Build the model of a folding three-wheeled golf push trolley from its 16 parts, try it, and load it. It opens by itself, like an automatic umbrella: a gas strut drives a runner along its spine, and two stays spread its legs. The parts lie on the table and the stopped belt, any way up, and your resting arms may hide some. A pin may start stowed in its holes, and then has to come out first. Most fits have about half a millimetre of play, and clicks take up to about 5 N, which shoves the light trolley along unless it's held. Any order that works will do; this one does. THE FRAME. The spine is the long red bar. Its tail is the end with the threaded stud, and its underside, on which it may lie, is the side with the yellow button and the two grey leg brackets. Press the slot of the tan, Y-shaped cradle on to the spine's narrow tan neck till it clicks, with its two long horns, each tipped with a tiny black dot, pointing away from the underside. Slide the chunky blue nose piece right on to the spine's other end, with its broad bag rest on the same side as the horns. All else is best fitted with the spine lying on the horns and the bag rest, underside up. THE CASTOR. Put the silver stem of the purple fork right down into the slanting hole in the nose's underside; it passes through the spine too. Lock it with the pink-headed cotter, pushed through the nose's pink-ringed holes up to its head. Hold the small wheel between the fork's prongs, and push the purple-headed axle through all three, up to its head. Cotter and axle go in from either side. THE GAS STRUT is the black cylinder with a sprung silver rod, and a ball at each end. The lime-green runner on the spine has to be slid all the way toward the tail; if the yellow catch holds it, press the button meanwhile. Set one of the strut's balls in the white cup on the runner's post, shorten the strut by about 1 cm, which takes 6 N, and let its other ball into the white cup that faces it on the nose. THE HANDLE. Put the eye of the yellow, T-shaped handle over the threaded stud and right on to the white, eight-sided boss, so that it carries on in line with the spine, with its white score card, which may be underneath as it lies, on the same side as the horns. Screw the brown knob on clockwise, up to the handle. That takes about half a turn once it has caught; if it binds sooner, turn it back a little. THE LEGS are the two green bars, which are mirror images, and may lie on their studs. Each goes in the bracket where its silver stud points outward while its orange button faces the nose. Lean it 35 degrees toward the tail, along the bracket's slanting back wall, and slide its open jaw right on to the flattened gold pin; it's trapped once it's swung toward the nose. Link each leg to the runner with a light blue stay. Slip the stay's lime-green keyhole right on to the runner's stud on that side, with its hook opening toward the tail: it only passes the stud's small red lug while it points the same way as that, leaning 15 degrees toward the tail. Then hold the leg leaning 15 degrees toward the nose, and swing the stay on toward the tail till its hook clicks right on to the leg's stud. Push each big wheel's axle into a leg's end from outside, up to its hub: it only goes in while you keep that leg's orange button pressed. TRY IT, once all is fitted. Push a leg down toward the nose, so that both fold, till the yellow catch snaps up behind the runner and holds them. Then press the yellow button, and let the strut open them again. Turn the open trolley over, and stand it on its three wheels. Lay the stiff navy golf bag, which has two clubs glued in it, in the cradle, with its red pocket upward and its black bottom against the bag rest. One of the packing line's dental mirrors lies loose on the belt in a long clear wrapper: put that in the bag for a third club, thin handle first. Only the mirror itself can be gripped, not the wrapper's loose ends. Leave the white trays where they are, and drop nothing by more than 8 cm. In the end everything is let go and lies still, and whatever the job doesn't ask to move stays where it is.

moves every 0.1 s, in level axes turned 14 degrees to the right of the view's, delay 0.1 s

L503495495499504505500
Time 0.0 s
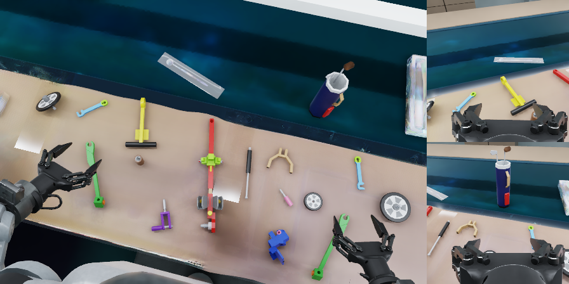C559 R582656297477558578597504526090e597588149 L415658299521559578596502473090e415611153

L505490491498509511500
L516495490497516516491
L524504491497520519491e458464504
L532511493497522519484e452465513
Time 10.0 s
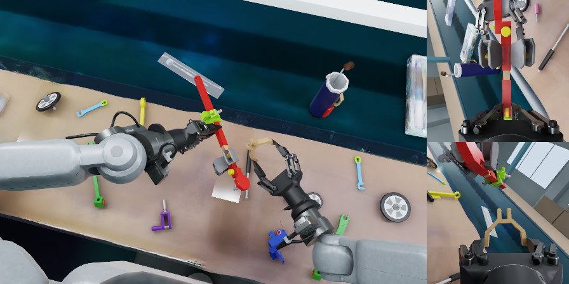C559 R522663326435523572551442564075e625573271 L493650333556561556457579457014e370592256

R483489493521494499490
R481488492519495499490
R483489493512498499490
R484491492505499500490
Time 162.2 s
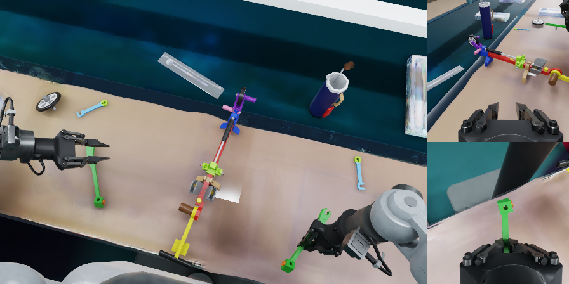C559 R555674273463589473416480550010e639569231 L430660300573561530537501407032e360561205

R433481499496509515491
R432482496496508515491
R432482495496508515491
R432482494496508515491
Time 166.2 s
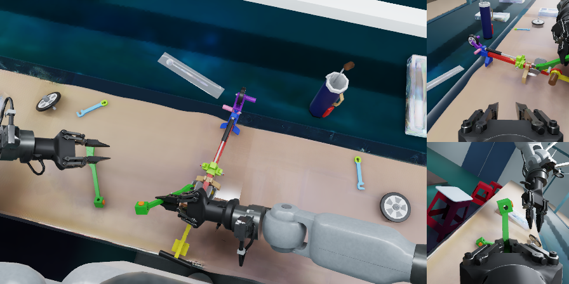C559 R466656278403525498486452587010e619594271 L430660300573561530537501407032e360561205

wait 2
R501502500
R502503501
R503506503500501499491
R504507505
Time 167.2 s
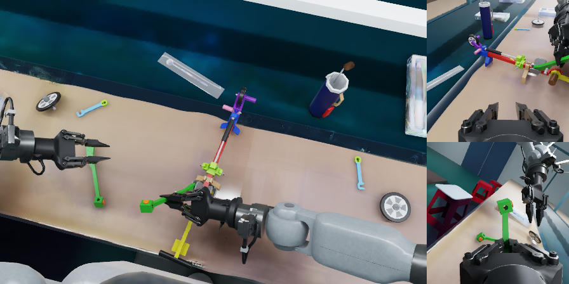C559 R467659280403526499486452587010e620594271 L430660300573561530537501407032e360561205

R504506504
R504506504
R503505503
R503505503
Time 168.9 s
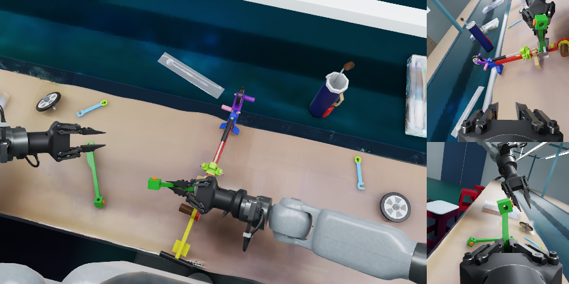C559 R468658290403521507502479598010e620595270 L425656310571556543509554416032e361560202

R502500519483508501491 L491507512523510512495e499498506
R503500519484508501491 L491509511522511513495e498498508
R503500521484509502491 L490510511521511515500
R504502520484509502491 L488510512521510515500
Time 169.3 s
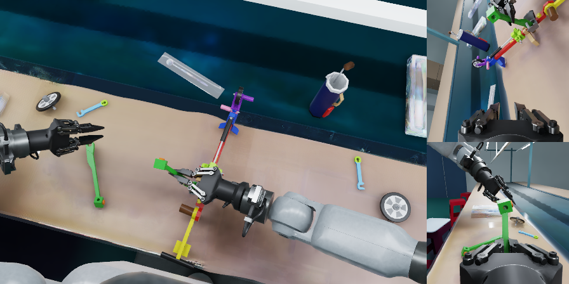C559 R469657298403521514515504599010e620595270 L421658315568553551483578440027e361560204

R504503519485508502491 L488510511520511516500
R503502514488506501491 L487512511519511517500
R502502510492505500491 L486512512519511517500
R501501506496503500491 L485513512518512517500
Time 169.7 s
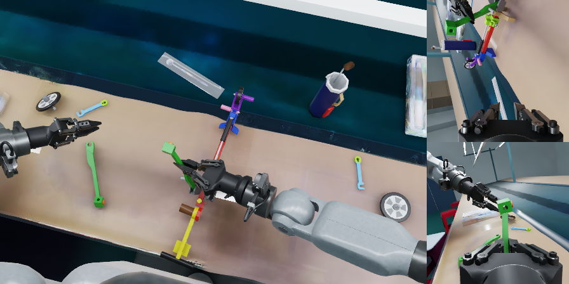C559 R470658304404522519524524594010e620595270 L416662320563553556455584471026e360562206

R501500502 L483513512518512518500
L482515512517512519495
L482516510515513519495
L482516510515514519495
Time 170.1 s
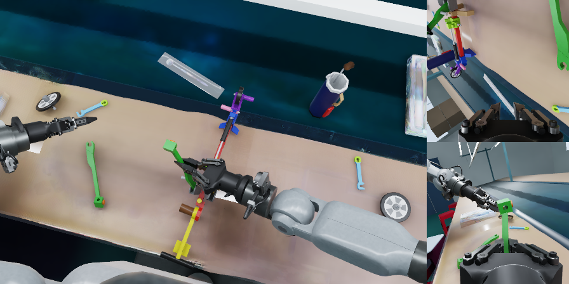C559 R470658305405523520526526593010e620596270 L409666325559555559430572503023e359564211

L480517511514515520500
L479519510513516520500
L478518512513516519500
L478520512511517519500
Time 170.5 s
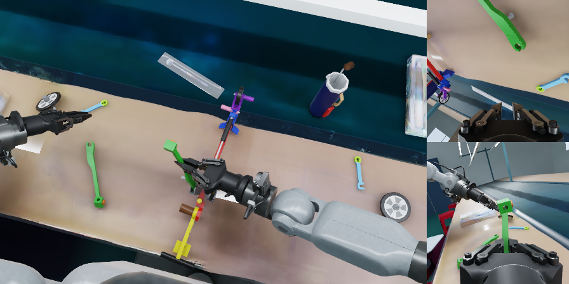C559 R470658305405523520526526593010e620596270 L402672330556559558417545534020e359566217

L478521511510518519500
L478521512510520518500
L478522513509520518500
L481523514507518515500
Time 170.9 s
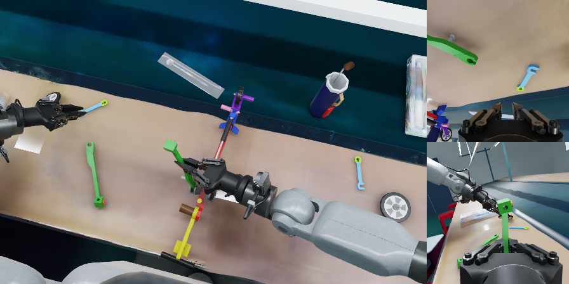C559 R470658305405523520526526593010e620596269 L395681333555566552423515563020e359571226

L485523514505516512500
L492522512502508507500e504519518
L498519510e504518511
L501511505
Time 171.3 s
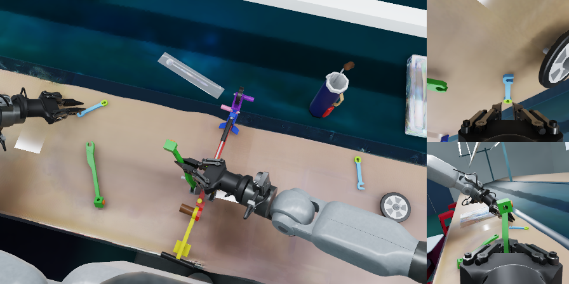C559 R470658305405523520526526593010e620596269 L391690338554571546434500576020e360576235

L501504502
hold
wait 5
L505504504
L509509508
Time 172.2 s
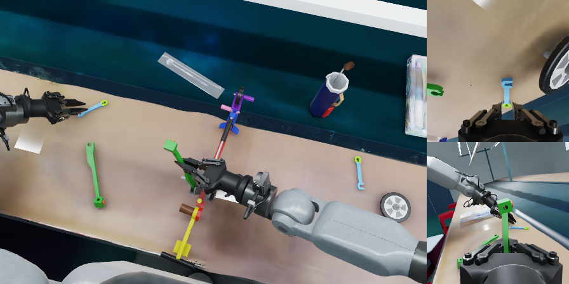C559 R470658305405523520526526593010e620596269 L391692339554571546434500575020e361579237

L512512509
L510513508501500500500
L508512507
L508511505
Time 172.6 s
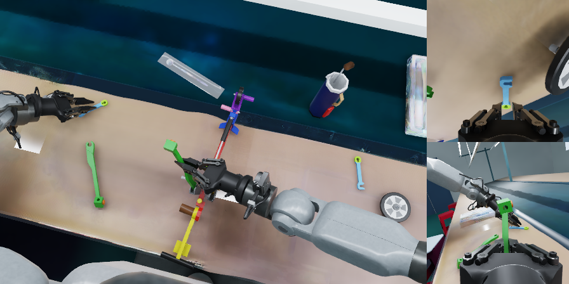C559 R470658305405523520526526593010e620596269 L396696343554570547435499576020e362582240

L504506503500500501481
L500503500500500501481
L499502498499500500490
L499501498499500500492
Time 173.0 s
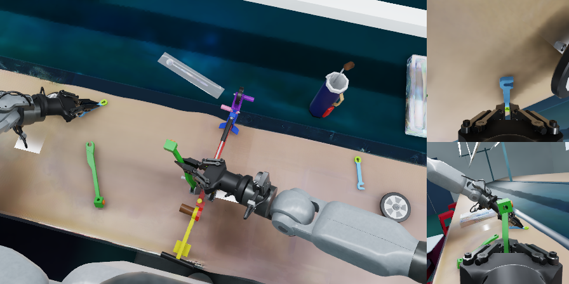C559 R470658305405523520526526593010e620596269 L397698345553570547435499576009e363583242

L499501498499500500492
L500502498500500500492
L500491498
L500481498
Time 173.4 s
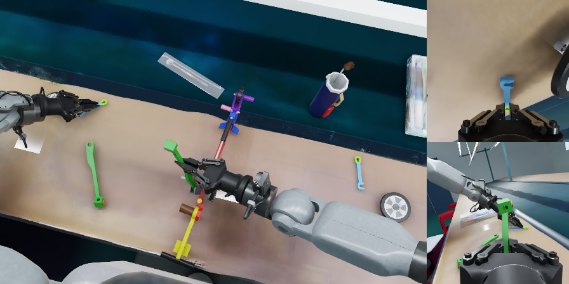C559 R470658305405523520526526593010e620596269 L397698344553570547435499576009e363583242

L503471499
L508467499
L523463490493494497492
L537460481485489495492
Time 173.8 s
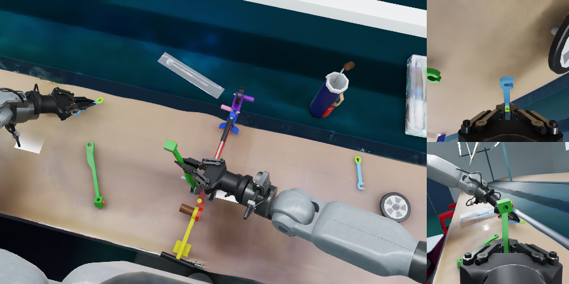C559 R470658305405523520526526593010e620596269 L398688342552572546432501574009e361577236

L550462478483487492492
L552468478482486491492
L549476478481486490492
L546480481481486490492
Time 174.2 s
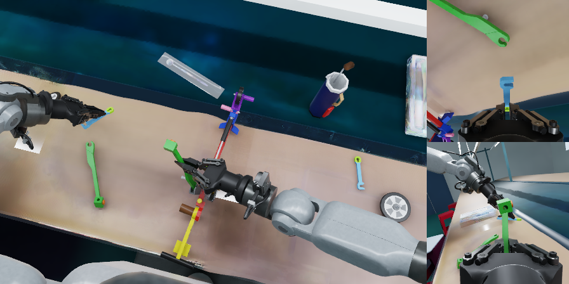C559 R470658305405523520526526593010e620596269 L414677332550579536420528553009e359571227

L541486482481486490492
L539488484481486490492
L537492486481486489492
L537493488481487489492
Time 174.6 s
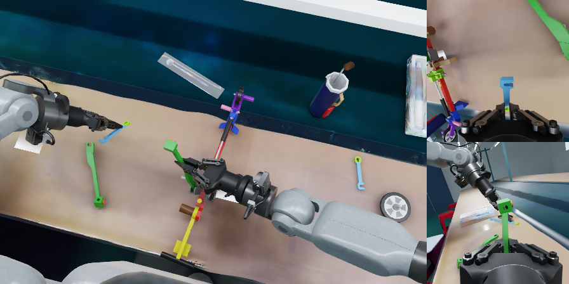C559 R470658305405523520526526593010e620596269 L430673324556580524417552521009e359571227

L532497488480487489492
L531499490481487488492
L528503491480486489492
L526506490479486489492e503514512
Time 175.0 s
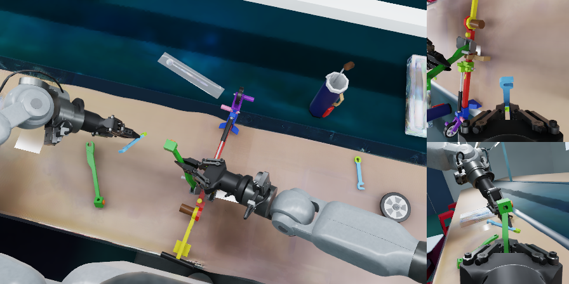C559 R470658305405523520526526593010e620596269 L444672319566574513427567486009e360574233

L525507492480487488492e504516513
L523508494480487488492
L522510496479487488492
L521511496479487488492
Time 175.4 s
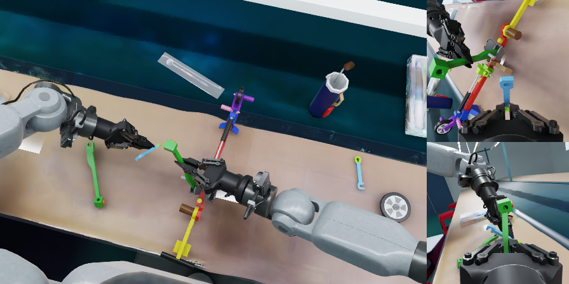C559 R470658305405523520526526593010e620596269 L455675315577564505446569452009e361579238

L519513497479487488492
L519514497479488488492
L518516498478489489492
L518516499478489488492
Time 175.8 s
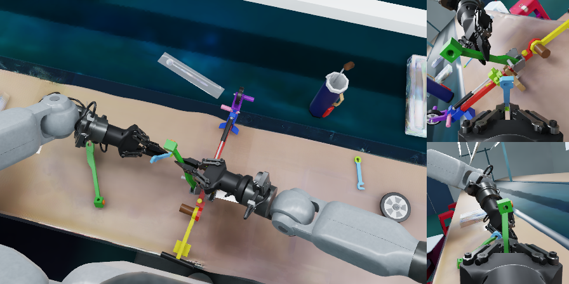C559 R470658305405523520526526593010e620596269 L464679313587549502469557424009e364585245

L518515500478488488492
L518516499477489489492e511527508
L519513500481491491492e511527504
L519509502485492491492
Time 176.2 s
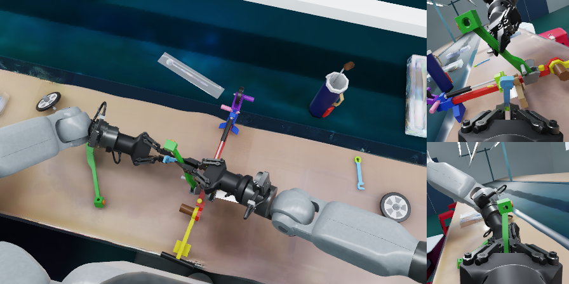C559 R470658305405523520526526593010e620596269 L473684311594534503491532406009e368594251

L518503502492496495492
L517500500
L511497500
L505497500e500505496
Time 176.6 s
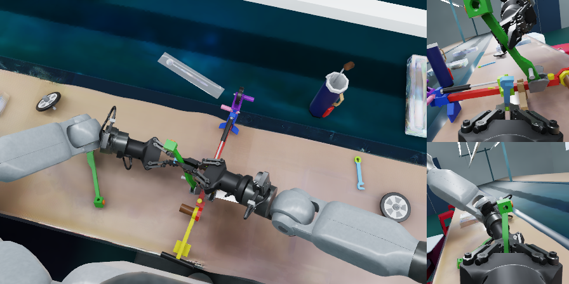C559 R470658305405523520526526593010e620596269 L480686311596529504498523403009e371599252

L501499502e500504495
hold
hold
hold
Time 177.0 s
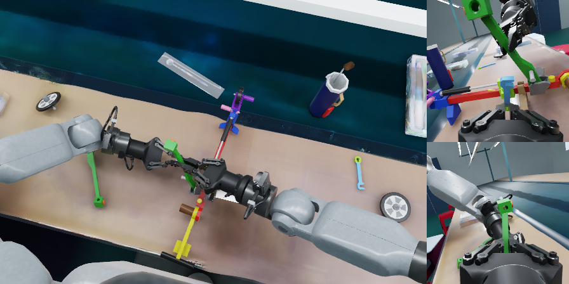C559 R470658305405523520526526593010e620596269 L481685311596528505498523403009e371600251

hold
L502499500501499501492
L504498500501497501492
L505497499501497500493
L502499498
hold
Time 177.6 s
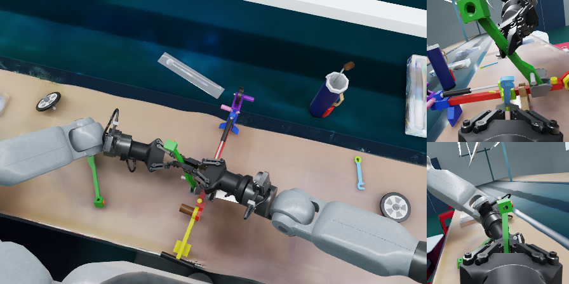C559 R470658305405523520526526593010e620596269 L482685311595529507500524403009e371600250

Le499503494
Le499503494
hold
hold
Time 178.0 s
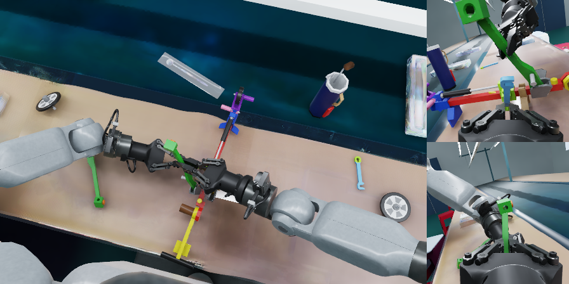C559 R470658305405523520526526593010e620596269 L482685311595529508500524403009e371601249

hold
hold
hold
hold
hold
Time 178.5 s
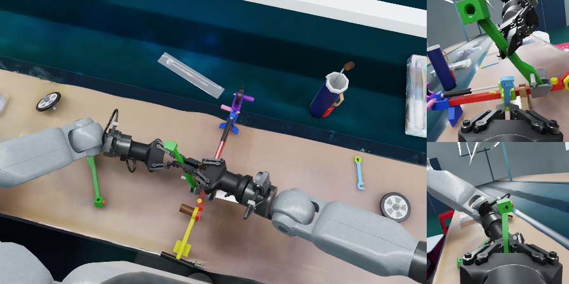C559 R470658305405523520526526593010e620596269 L482685311595529508501524403009e371601249

L502500500
L503499499
L505498499
L505498500
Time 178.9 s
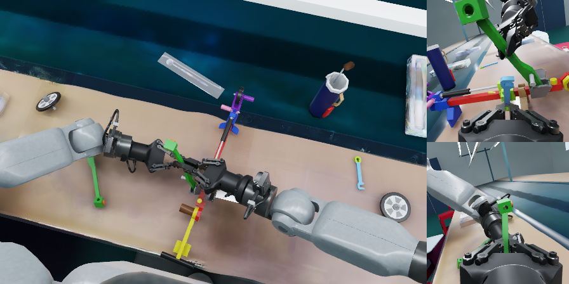C559 R470658305405523520526526593010e620596269 L483685311595529508500524403009e371601249

L505498500
L506497500e501505495
L507496500e501506494
L506497500
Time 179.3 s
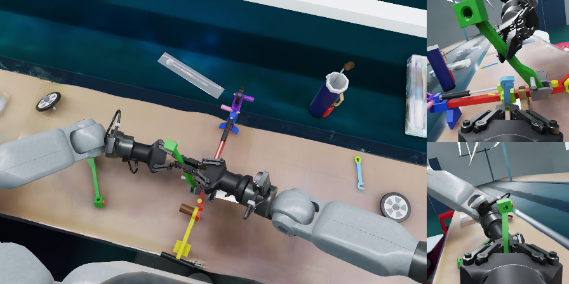C559 R470658305405523520526526593010e620596269 L484684311595530508501524403009e371601248

L505498500
L505498500
L505498500
L503499500
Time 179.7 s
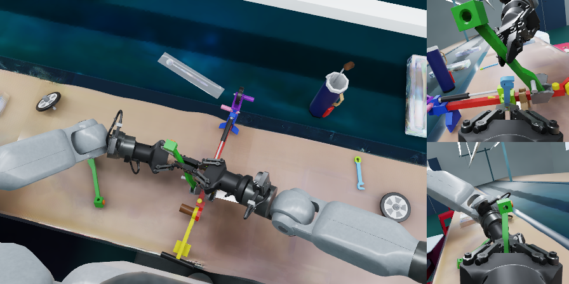C559 R470658305405523520526526593010e620596269 L486683311595530508501524403009e371602247

L502499500
L502499500
L502500500
hold
hold
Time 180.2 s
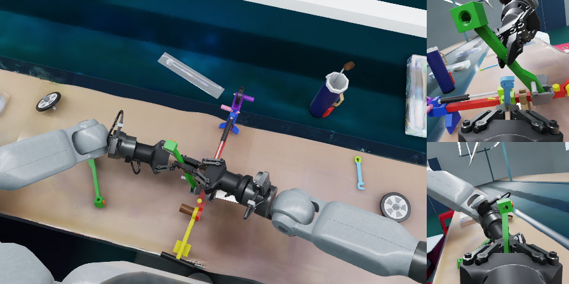C559 R470658305405523520526526593010e620596269 L486683311595529508500524403009e371602247

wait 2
L501500500504497500493
L501501499508495499493
L499501497511494498493
L499501496512493499493
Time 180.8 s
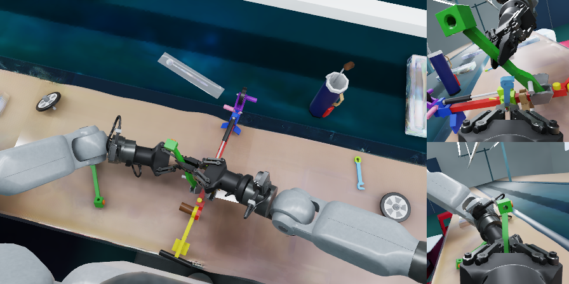C559 R471658305405523521527526593010e620595269 L487683311595527515505533406009e370602245

L499501496512493499493
L499501497511494498493e499507482
L499501497508495499493e500507485
L499501499505496499492
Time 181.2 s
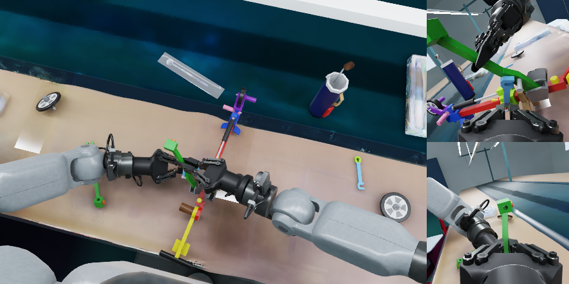C559 R471658305405523521526526593010e620595269 L486683311594521528515549414009e369604239

L499500499503498500492
hold
hold
hold
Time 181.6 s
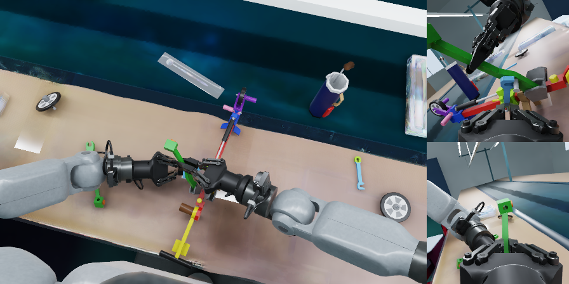C559 R471658305405523520526526593010e620595269 L486683311593520531517552416009e369605237

hold
L499501500504500499492
L499501499508499498492
L500502500510496497492
L500502499510495498492
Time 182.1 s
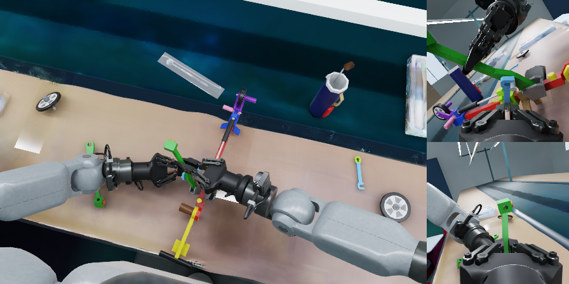C559 R471658305405523520526526593010e620595269 L486683311593516534519558421009e370606236

L500502499507496498492
L500501500505497499492
L500501500503498500492
hold
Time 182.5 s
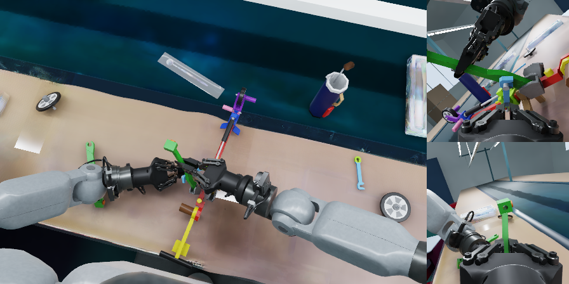C559 R471658305405523520526526593010e620595269 L486683311591510540524565428009e371609234

hold
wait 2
R500500501500500500514 L500501500500500500514
R500500501500500500509 L500501500500500500510
R500500501500500500507 L500500500500500500507
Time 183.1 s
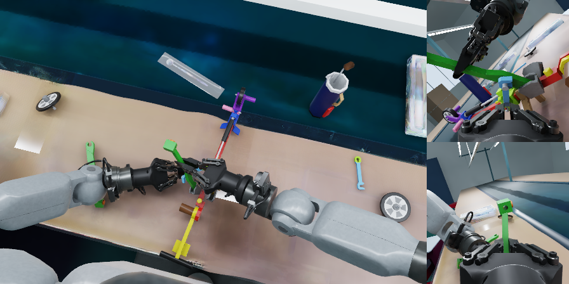C559 R471658305405523520526526593014e620595269 L486683311591510540524566429014e371609233

hold
hold
hold
R509498498 L491499496
R519496496 L481498492
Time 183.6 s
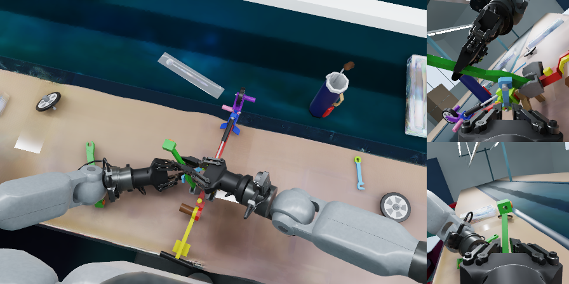C559 R471658305405523520526526593018e620595269 L486683311591510540525566429018e370608233

R527494496 L473499489
R529494495 L472498489500500501500
R541494495501501497500 L463499487501501512500
R553495494502501494500 L455500486502502523500
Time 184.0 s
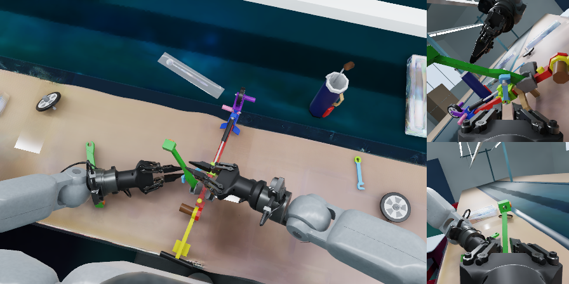C559 R481656302405523520525526593018e627589261 L475683306591513540522567429018e367601230

R564498497502502491500 L456496488502503527500
R569500499502503490500 L463493490502505527500
R572502502502503489500 L465491491502506527500
R572504502502503489500 L465492493502507527500
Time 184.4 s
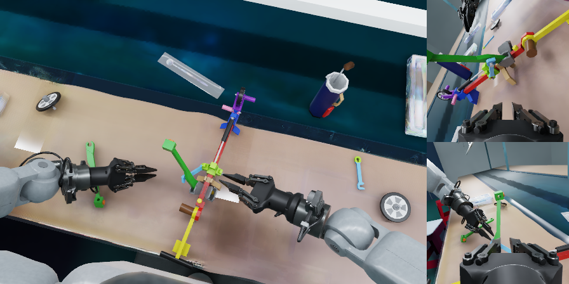C559 R505655300408533520528521594018e636577243 L455685301580547536490571430018e360578224

R572504503503504489500 L467492493501509526500
R572504502503504488500 L466491494500509526500
R573504503503504488500 L465491496499510526505
R572503504503504489500 L466492495499511526505
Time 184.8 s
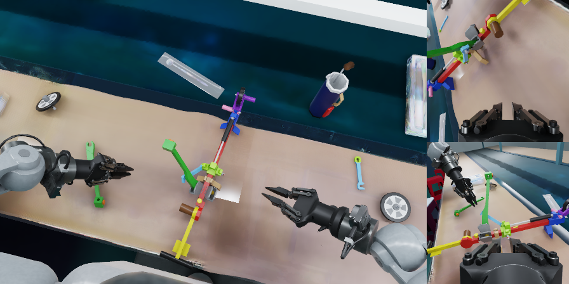C559 R532657299415547523533513593018e640567222 L438684297559576527454559433019e359563220

R571502503503503489500 L466493496498512526505
R569500502503503489500 L466494495496512525500
R560497502502503492500 L467497497496513524500
R550496502501503494500 L469501496495513523500
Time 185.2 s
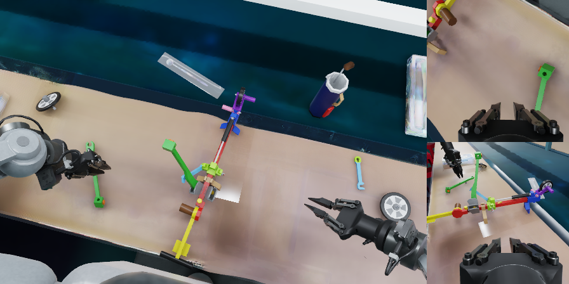C559 R558658298423557527536505593018e639562206 L421683294528595514425531441024e359562219

R535495502501502496500 L475508497494511520500
R525495502 L481513499494510517500
R513497501 L490516500496506510500
R506499502 L495516502499503505500
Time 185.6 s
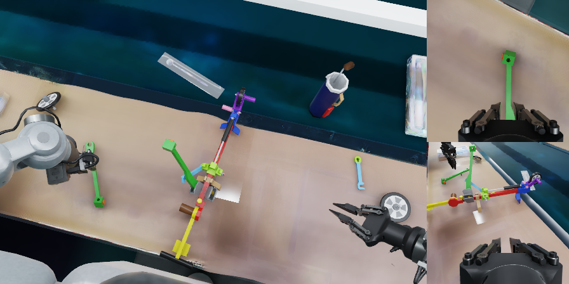C559 R570656299426561529538503592018e637560201 L410687292502600503412503453024e359572223

L496511499
Re499504496 L500505497e501507498
Re499504496 L499501499e500504497
hold
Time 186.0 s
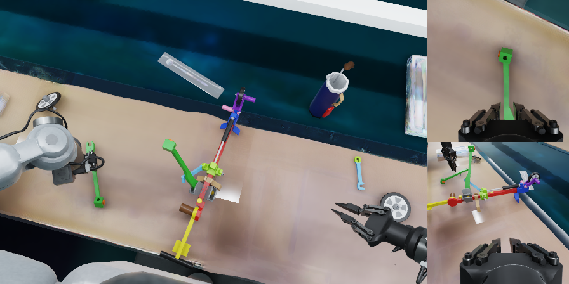C559 R571656299426560529538503592018e637561200 L409691292499600502411500455024e359576225

hold
hold
hold
hold
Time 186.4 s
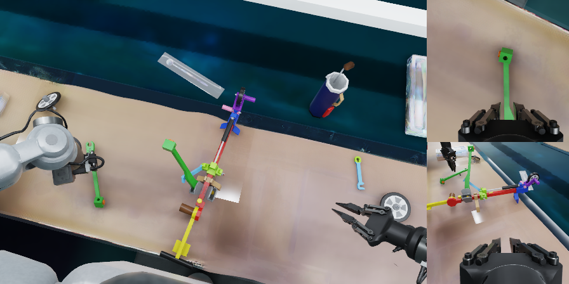C559 R571656299426560529538503592018e637561200 L409691292499600502411500455024e359577225

hold
L500507501
L500514501
L501518500
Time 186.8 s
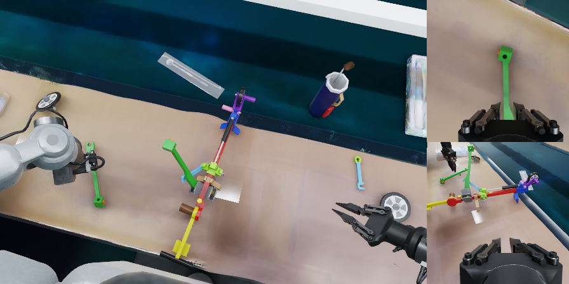C559 R571656299426560529539503592018e637561199 L409692292498600503411500455024e360578225

L500519499
L500517499
L500516499
L500509499500499500476
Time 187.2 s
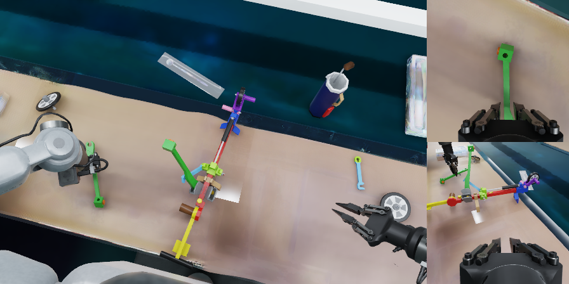C559 R571656299426560529538503592018e637561199 L408699293498600503411500455024e360582226

L501504499500499500476
L501501499500500500487
L501501499500500500492
L501501499500500500492
